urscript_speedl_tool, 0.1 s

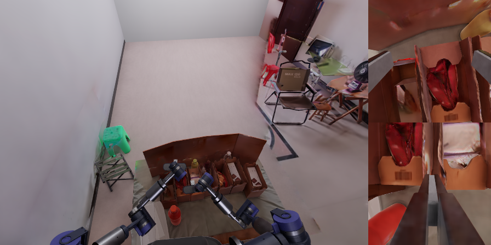R 31 1240 482, -13 93 34, 98 8 16, 0. L -86 1194 633, 0 91 42, 100 0 1, 90. Camera 1464, -1 73 69, 100 2 0

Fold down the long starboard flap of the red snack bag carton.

speedl(in_tool([0.005, -0.008, -0.002, 0.00, 0.00, 0.00]), a=5) # right
rq_move(255) # right
speedl(in_tool([-0.003, -0.010, 0.000, 0.00, 0.00, 0.00]), a=5) # left
rq_move(11) # left
